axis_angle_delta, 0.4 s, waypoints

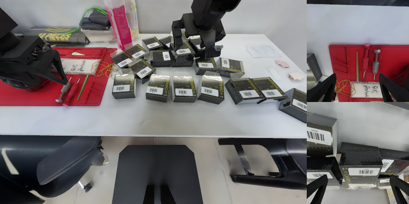R 561 -105 94, 34 6 -94, -19 98 0, 99. L 391 291 111, 1 1 -100, 0 100 1, 69. Base. Camera 220 24 299, 49 0 -87, 0 -100 0

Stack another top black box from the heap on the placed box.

right position: 0.0 0.4 -0.4; rotation: -0.42 0.51 -0.75 0.5; gripper: 10.0
left position: 0.0 0.0 0.0; rotation: 0.15 0.89 0.44 0.1; gripper: 7.0
base: 0.0 0.0 0.0
